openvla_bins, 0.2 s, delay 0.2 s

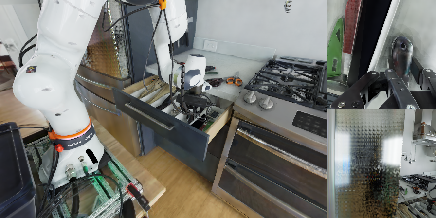R 153 46 894, 2 82 58, -92 -21 33, 31. Camera 426, -2 -81 -58

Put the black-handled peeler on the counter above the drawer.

120 106 103 129 142 137 0
